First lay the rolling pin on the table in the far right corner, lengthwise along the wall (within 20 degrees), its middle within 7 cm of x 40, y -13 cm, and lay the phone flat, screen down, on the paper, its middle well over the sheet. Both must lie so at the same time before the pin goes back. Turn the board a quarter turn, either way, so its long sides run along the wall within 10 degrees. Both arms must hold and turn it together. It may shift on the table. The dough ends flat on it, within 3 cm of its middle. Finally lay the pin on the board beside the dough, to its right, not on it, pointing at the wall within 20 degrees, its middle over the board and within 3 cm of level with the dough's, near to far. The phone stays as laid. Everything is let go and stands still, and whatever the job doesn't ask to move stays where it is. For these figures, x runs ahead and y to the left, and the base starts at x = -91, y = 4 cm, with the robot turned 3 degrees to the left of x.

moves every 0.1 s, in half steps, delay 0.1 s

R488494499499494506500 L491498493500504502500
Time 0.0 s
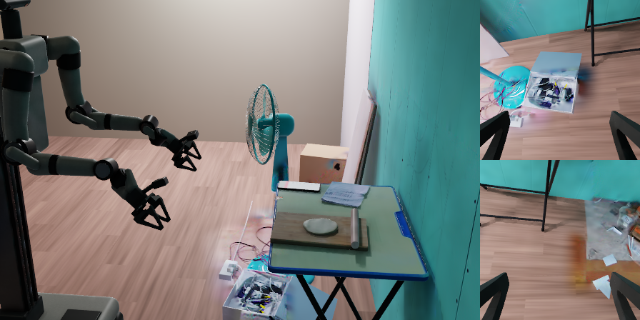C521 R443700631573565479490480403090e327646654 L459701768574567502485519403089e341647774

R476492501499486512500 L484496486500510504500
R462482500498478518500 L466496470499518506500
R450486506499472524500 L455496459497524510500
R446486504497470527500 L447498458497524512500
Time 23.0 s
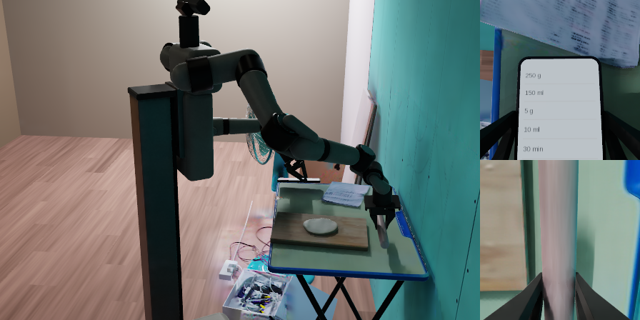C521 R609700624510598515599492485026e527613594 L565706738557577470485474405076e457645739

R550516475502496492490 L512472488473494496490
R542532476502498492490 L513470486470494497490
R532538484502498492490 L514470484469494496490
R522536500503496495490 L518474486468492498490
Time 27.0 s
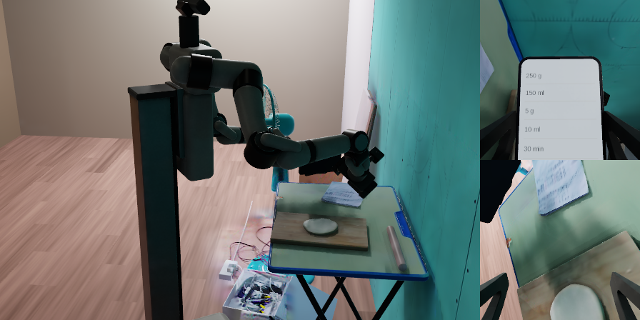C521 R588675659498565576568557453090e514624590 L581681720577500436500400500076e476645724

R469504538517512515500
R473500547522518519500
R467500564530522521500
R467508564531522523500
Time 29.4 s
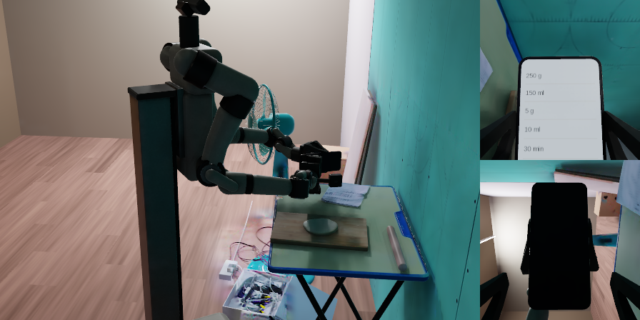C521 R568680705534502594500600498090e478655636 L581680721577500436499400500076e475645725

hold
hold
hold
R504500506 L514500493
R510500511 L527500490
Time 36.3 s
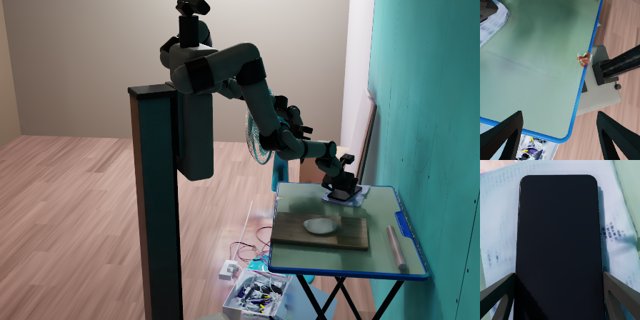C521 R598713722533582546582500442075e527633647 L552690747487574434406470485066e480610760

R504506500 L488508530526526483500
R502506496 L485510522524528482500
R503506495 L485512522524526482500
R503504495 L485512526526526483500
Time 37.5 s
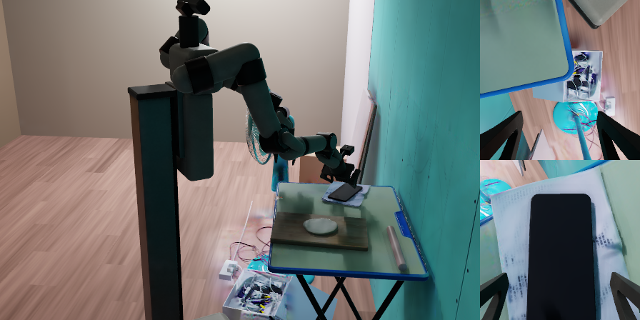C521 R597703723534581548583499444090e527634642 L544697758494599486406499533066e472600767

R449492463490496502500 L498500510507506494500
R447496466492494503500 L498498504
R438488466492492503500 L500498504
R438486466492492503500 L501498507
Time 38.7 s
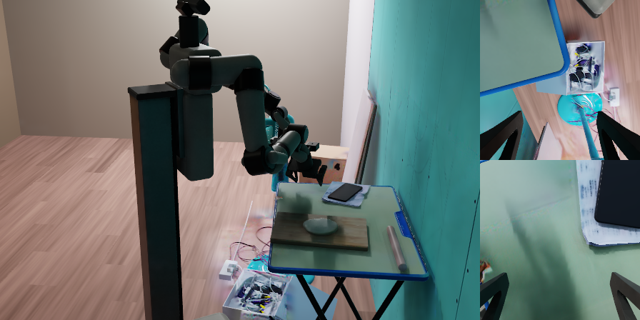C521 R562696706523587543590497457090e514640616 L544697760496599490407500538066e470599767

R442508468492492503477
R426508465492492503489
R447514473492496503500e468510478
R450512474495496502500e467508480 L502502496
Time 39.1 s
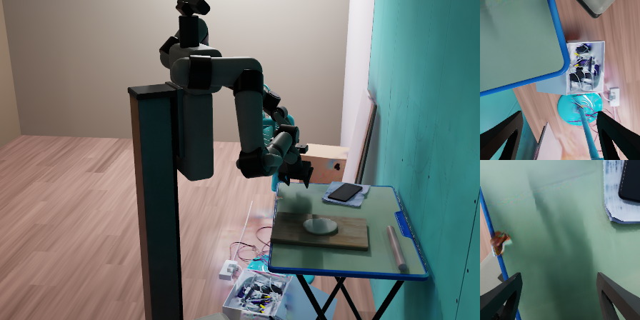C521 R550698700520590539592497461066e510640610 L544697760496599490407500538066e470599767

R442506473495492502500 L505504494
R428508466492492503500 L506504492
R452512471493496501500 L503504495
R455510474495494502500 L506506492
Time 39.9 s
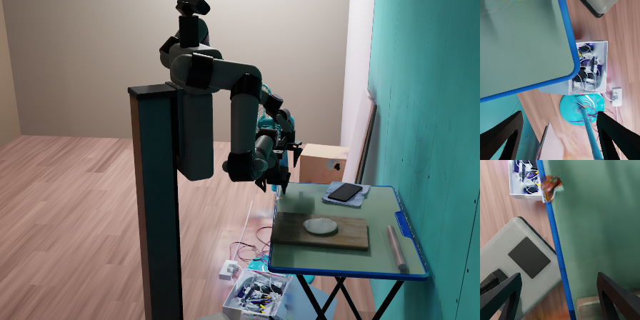C521 R529700692514592536595498470066e502639601 L547699757497600491407501538066e473601766

R449510472493492501500 L516514481
R454510476493492501500e479496483 L514514480
R458510476493492501500e480496486 L515514483
R448512480495492506500 L512514484
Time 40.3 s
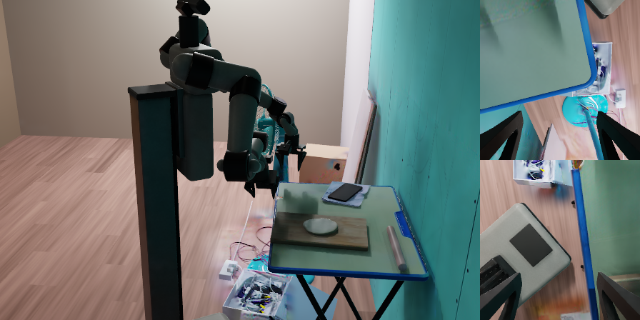C521 R519702686511594532597496476066e499637597 L551702753497600491407501538066e476604763

R458510480494494504500 L510512483
R472506485496494500500 L508512488
R473506487496494500500 L508510488
R480506486 L504508491
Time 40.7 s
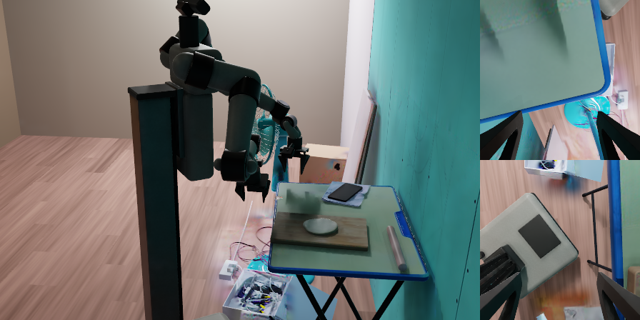C521 R512704684507595530598498481066e497636595 L553704751497600491407501538066e479606761

R485504491497498501500 L503506493
R487504490 L502506496
R486502493497498501500 L501506494
R482504491 L502506492
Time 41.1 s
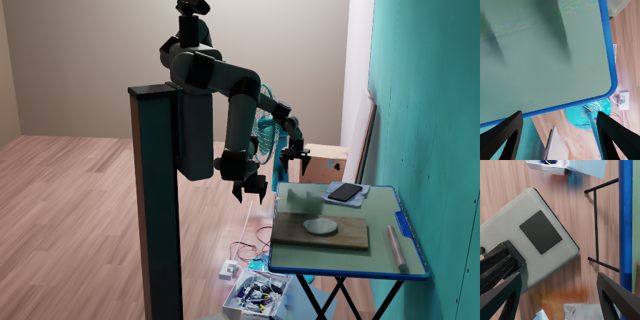C521 R510705682507596529598499482066e497636594 L554705750497600491407501538066e480607760

R482504491498496499500 L503506493
R488504492 L502504496
R495502496e489502499 L498504499
Re489504499 L496504498
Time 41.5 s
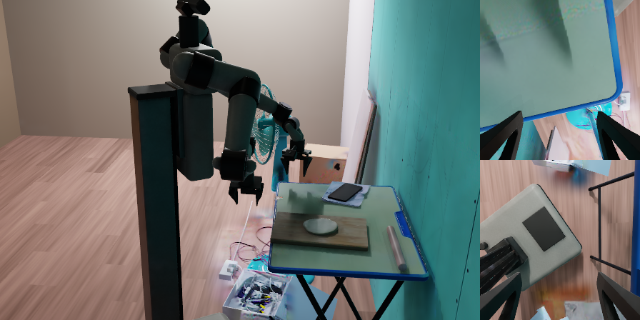C521 R507705681506596528599498484066e496636594 L555705749497600491407501538066e481608759

R494500499 L496502498
hold
L496502498
hold
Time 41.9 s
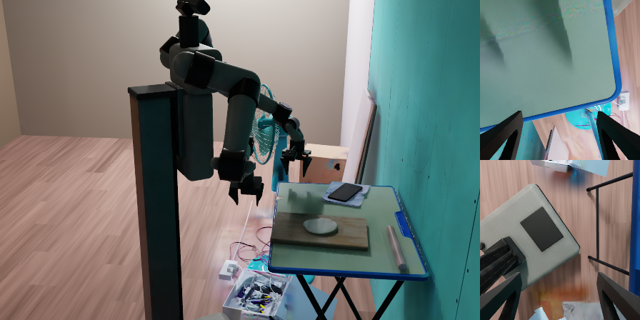C521 R507706681506596528599498484066e495636594 L555706749497600491407501538066e481608759

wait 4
B502499494
B503497489
B505495484
B505494482
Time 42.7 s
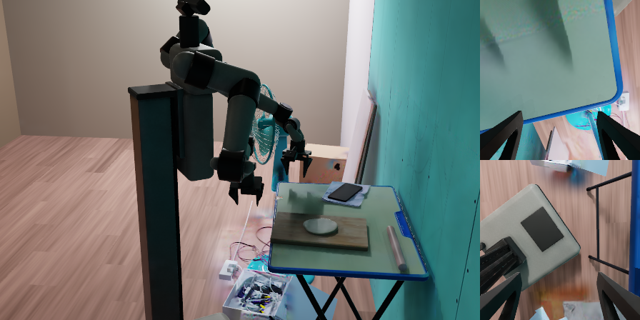C521 R507706680507596528598498483066e495636593 L556706747496599491408500539066e482608759

B505493482
B505493481
B505492481
B505492481
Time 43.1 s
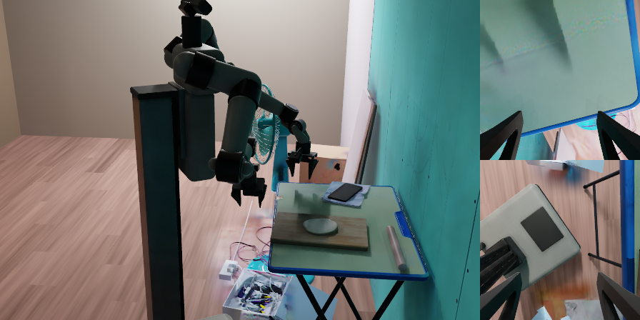C521 R510706678508596528598498479066e494636591 L560706743496599491409500542066e487608757

B505492482
B505492482
B505493482
B505493482
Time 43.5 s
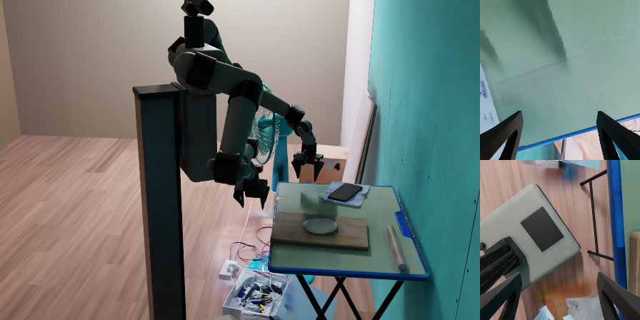C521 R512706674509596527597498475066e492636588 L566706737496599491411500546066e493608754

B505493481
B505492481
B505492482
B505492482
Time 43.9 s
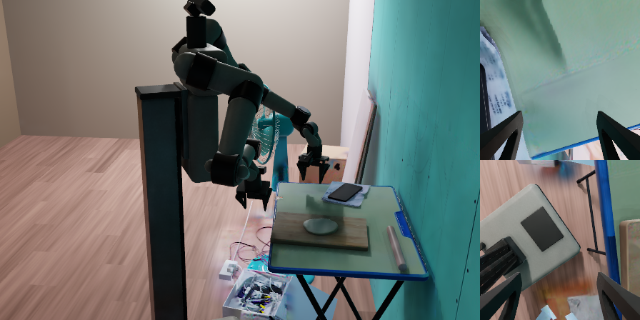C521 R514706671510596527596498472066e491636586 L570706732495599491413500549066e498608752

B505492482
B505492482
B505492481
B505493481
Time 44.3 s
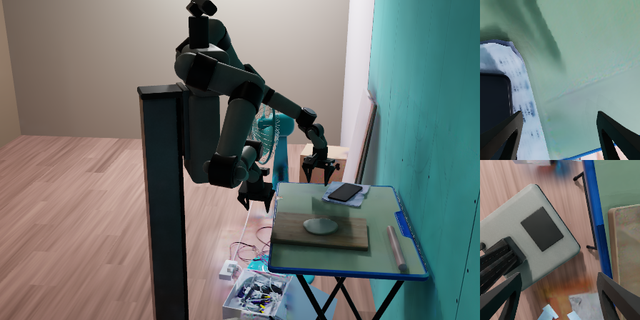C521 R516706668511596526595498468066e490636583 L575706726495599491415500553066e503608749

B505493481
B505493482
B505492482
B505492482
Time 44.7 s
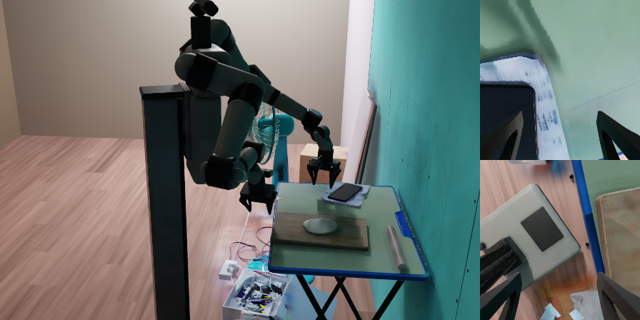C521 R518706664512596526593498464066e488636581 L578706721495599492417500556066e508608746

B505492482
B505492481
B505493481
B506493481
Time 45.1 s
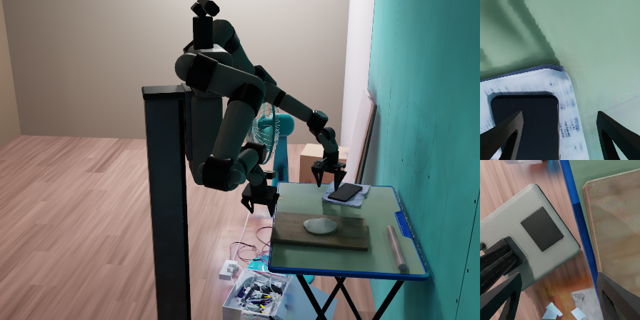C521 R519706661513596525592498461066e487636579 L582706715494599492419500559066e512608743

B506493482
B506492482
B505492482
B505492482
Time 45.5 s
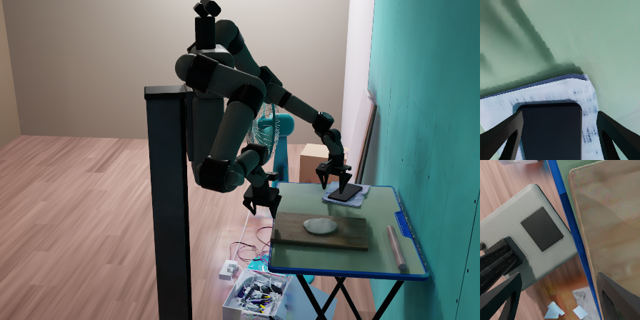C521 R521706658514596525590498457066e485636577 L586706709494599492421500562066e517608740

B505492481
B505493481
B505493481
B505493482
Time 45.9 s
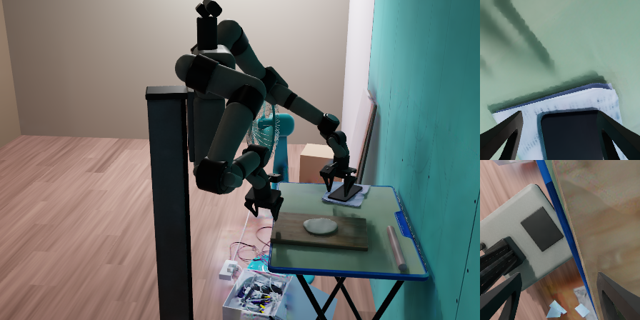C521 R522706654515596524588498453066e483636574 L589706702494599492424500565066e522608736

B505492482
B506492482
B506492482
B506493482
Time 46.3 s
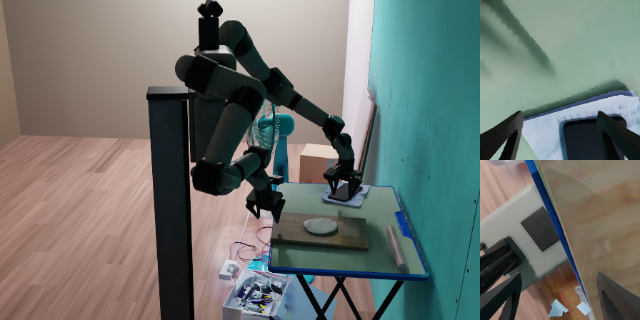C521 R524706650516596524586498450066e481636572 L592706696493599492427500568066e527608732

B505493481
B505493481
B505492482
B505492482
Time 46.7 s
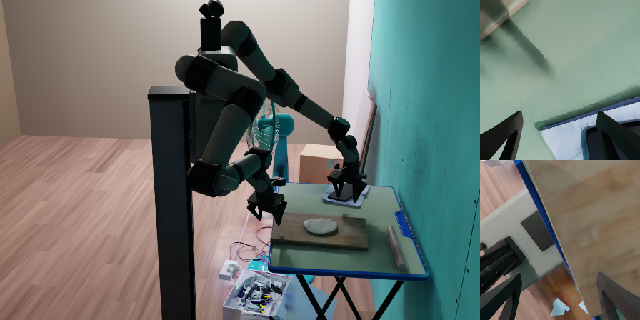C521 R525706646517596523584498446066e479636570 L595706690493599493430500571066e531608728

B506492482
B506493482
B506493481
B505493481
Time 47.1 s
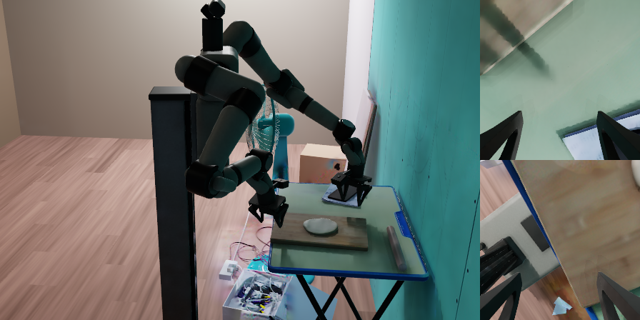C521 R526706642518596522582498443066e478636568 L598706683493599493432500574066e535608724

B505493481
B505493482
B506492482
B506492482
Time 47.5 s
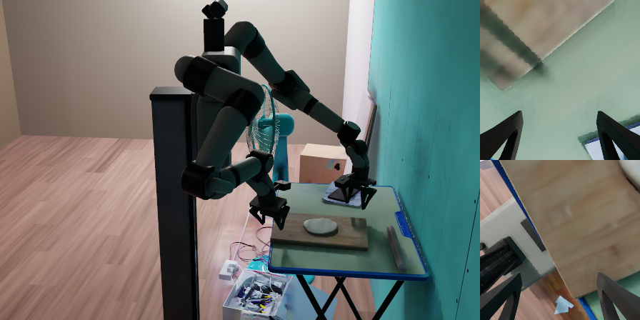C521 R526706639519596522580498440066e475636567 L600706677493599493435500576066e539608720

B506492482
B505493482
B505493481
B505493481
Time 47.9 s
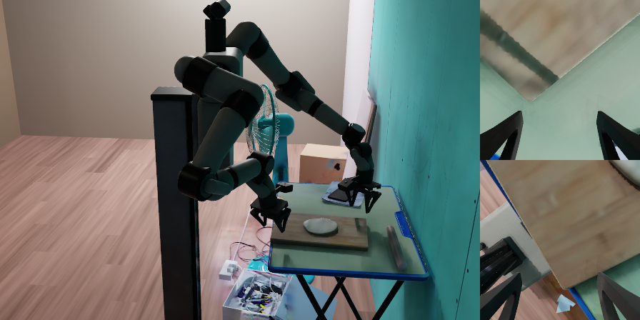C521 R527706635519596521578498437066e473636565 L602706670492599494438500579066e543608716

B504494487
B503496493
hold
hold
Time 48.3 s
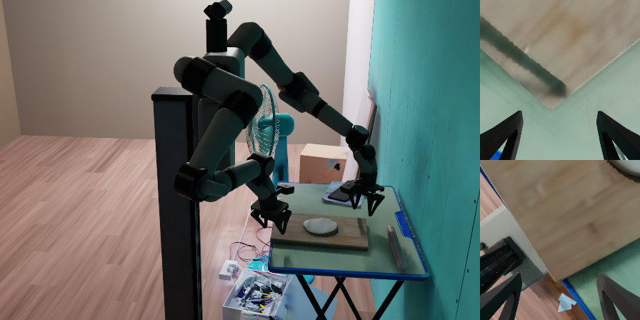C521 R527706633520596521576498435066e471636564 L603706666492599494440500580066e545608712

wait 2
R500504496500508502500 L503506490498502500500
R499510490498516502500 L506512477
R499518492500518502500 L504522478
R496524500502514502500 L500528480
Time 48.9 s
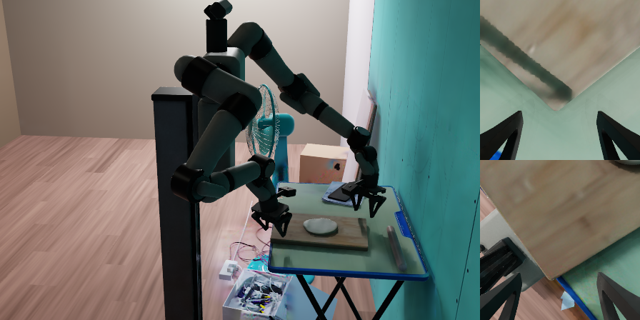C521 R527707631520596518571499429066e469637566 L604708663492599494440500580066e546609710

R500526502502508500500 L497530494
R500526502 L496530500500502502500
R502516500e489506511 L498518500
R508512501e489508515 L494510497
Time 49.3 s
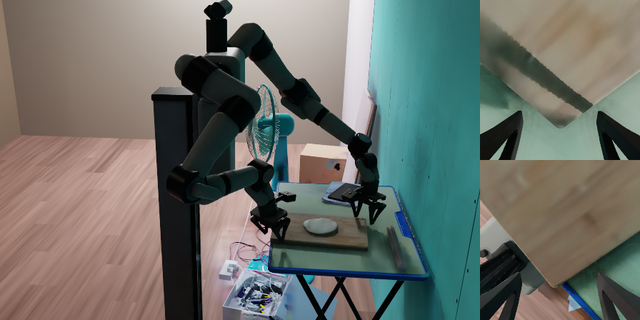C521 R527711631521596518569499427066e467639568 L604713664491599494441499580066e546612706

R507510505 L492508499
R508508503500502500492 L488508499498500502492
R510508499498500500492 L488506497500500502492
R512506501 L487504495
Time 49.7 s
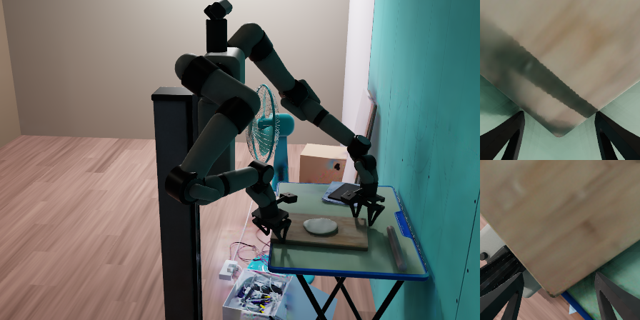C521 R528712632521596519568499427058e466640570 L603714663491599494441500581057e546613706

R508504501 L489502491
R510500501 L489502491498500500500
R512498503502502498500 L487504487
R514498503502502496493 L485506487496502504493
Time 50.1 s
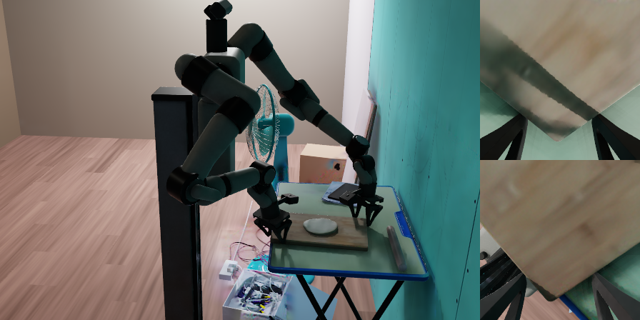C521 R529713632520596518568500427058e466641571 L602714663492600494441500580057e546613707

R515496505502502496493 L483506488496504504493
R515496505502502496493 L485506487496502504493
R515496505 L485506487498502504495
R513496505502500496504 L485506487496502504495
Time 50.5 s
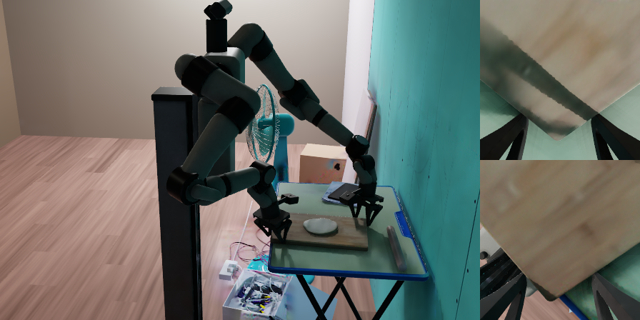C521 R529713632520596518568500427057e466641571 L603714663492599494441500580056e546613707

R513498505 L485506487496502504495
R515498505 L484506485496504504505
R515496505 L485506487
R515496505 L484506485
R515496505 L485506487
R516496502 L485506487
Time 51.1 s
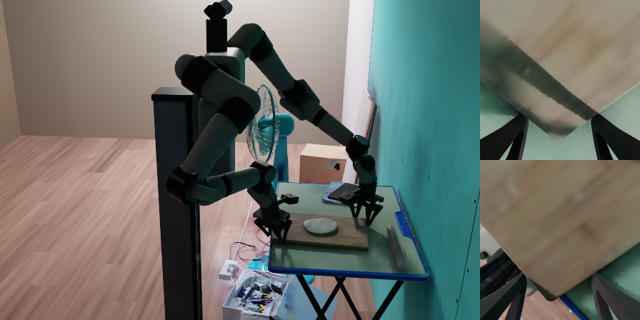C521 R529713632520596518568500427057e467641570 L603714663492599494440500580056e546613707

R515496505 L485506487
R515496505 L485506489
R514496503 L485506487
R514496503 L485506487
R514498501 L483508492498500504500
R514498499502498496500 L483510496
R516498494504494496500 L480510502497496506500
R517498488501490494500 L479510506497494506500
R520496482501490494500 L477510510497490508500
R522496480499490492500 L475512511497490508500
R526496477499488492500 L473510513497490508500
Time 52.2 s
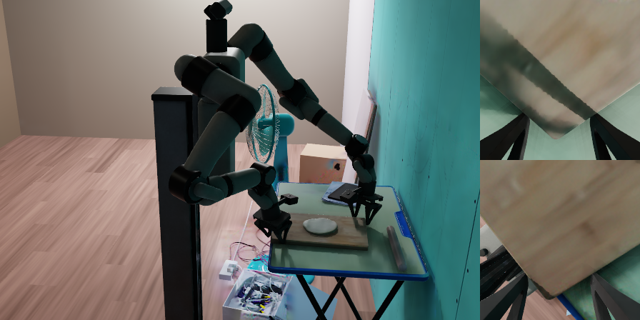C521 R529713631519596522572502431054e469638566 L602714664490599491436501577054e545612709

R528496477499488492500 L473510513497490508500
R530494477499488492500 L473510513497490508500
R530494477501488490500 L473510511497490508500
R532492477501488490500 L471512511497490508500
